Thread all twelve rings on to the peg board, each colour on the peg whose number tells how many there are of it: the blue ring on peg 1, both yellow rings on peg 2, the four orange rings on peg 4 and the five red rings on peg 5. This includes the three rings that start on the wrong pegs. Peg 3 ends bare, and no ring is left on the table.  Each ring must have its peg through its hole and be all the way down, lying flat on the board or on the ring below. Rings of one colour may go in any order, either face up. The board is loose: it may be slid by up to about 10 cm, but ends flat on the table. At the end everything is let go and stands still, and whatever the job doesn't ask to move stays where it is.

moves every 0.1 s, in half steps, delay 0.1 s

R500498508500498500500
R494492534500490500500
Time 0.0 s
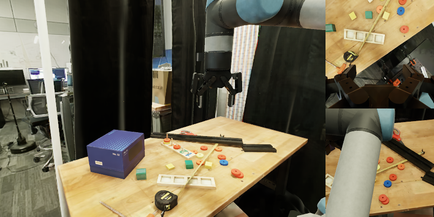C515 R540538381500600502600500501085

R490486570500478500500
R484482605498466498500
R485484631498458498500
R484490651498454498500
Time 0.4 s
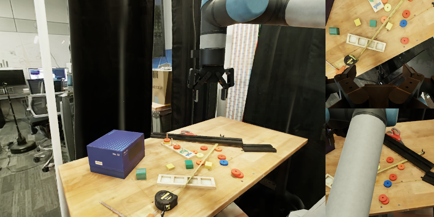C515 R538534395500600502599500516085

R489498662498452500500
R491508664496452500500
R496516654496454500500
R499524636498460500500
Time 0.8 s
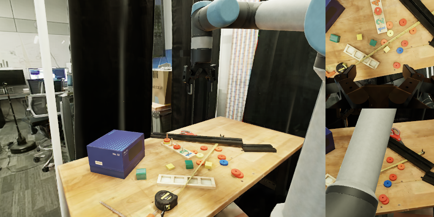C515 R536533423500600501589500545085

R502524606498470500500
R502520568498480500500
R500512530498492500500
R500508508
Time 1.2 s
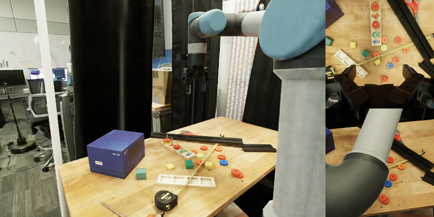C515 R537536441500600501580500560085

R500506502
R500506500
R500506500
R500504500
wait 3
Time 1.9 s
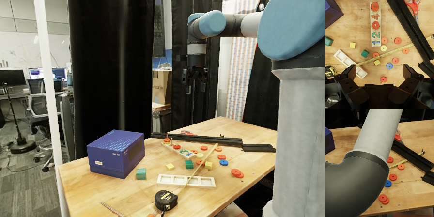C515 R536537441500600500580500560085

hold
R491514514
R469552548
R439604593
R409656623500498500500
R389692630
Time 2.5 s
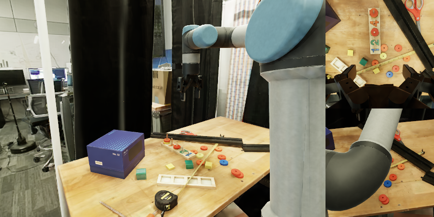C515 R530549452500600500580500560085

R379712620
R387710594
R406680567
R438620537
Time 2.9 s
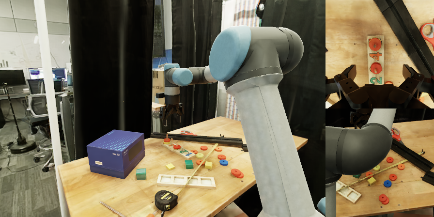C515 R510587472500600499579500561085

R469552516
R490510503
R496496502
R496496500
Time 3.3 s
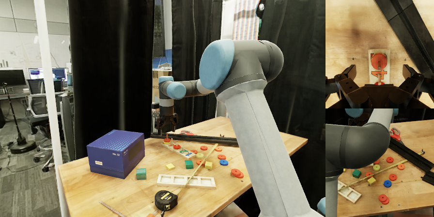C515 R504598475500600500579500561085

R496496500
R496498500
R498498500
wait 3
R500510500500498500466
R500522500500498500466
R500532500500500500469
R500530498500500500484
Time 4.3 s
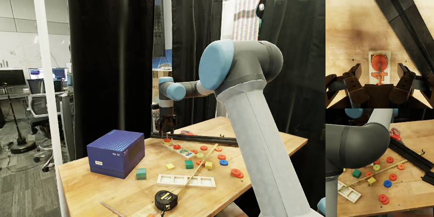C515 R504600476500600500579500561059

R502530498
R502530498
R502524498
R502516498
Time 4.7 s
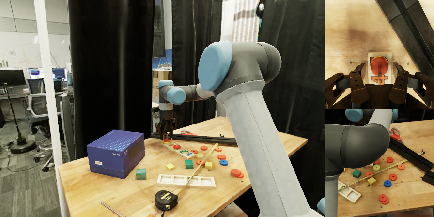C515 R504604476499600501579500561051

R502512498
R502512498
R502508498
R502506498
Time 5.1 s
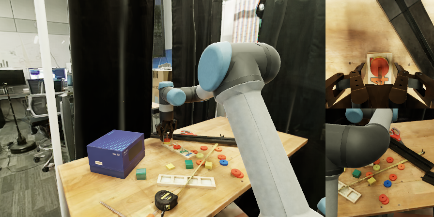C515 R504605476500600500579500562051

R502506498
R500504500
R500502500500500498466
R500500500500500500466
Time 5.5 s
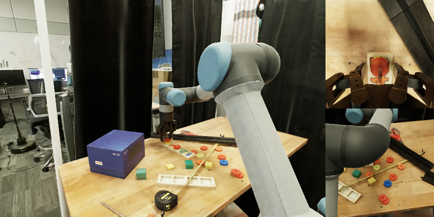C515 R504606475500600500579500562049

R500496500500500500469
R500496500500500500484
R500482500500500500484
R500470500500500500484
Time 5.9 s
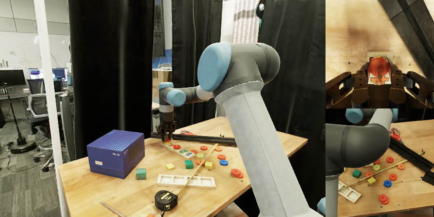C515 R504606475500600500579500562033

R500458500
R500450502
R500446504
R500442504
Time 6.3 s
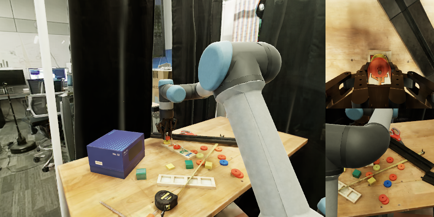C515 R504601475500600498579501562033

R500440502
R500436502
R500450502
R500466502
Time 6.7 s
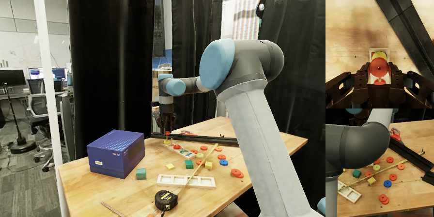C515 R504594475500600498579501562033

R500480502
R500480502
R500480502
R500486502
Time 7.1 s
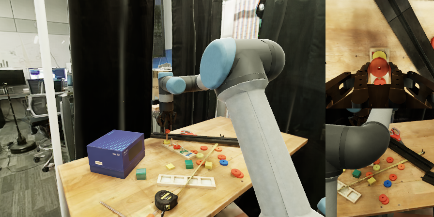C515 R504592475500600499579501562033

R500492500
R500496500
hold
hold
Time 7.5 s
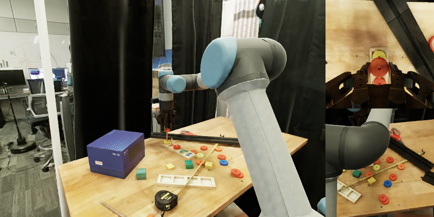C515 R504591476500600500579500562033

hold
R500502500502500500490
R504506498506502504490
R508512492513502511490
R515516487519502517490
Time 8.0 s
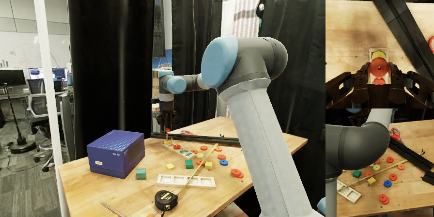C515 R505591475498600502579500561033

R519516481523500519490
R521514475525500519490
R524514469523500519490
R522510465521500517490
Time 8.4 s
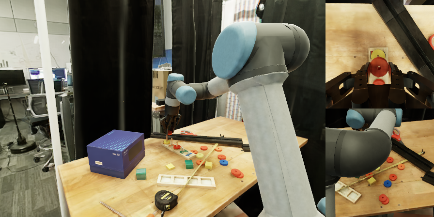C515 R508594472487598517579500561033

R520508469517498513490
R513506477514498509490
R507504490506498504490
R502502496
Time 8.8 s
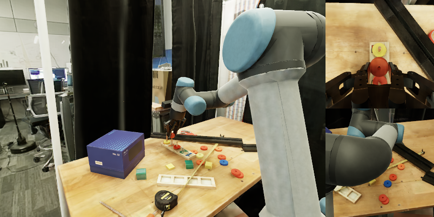C515 R511595467479594527579500561033

hold
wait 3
R502510498
R500518498
R500520498
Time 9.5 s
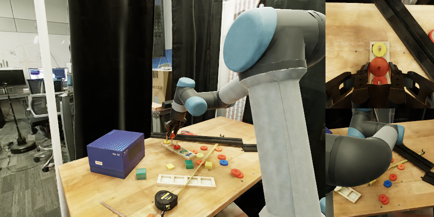C515 R511595467479594527579500562033

R500516500
R500512498
R500512498
R500512500
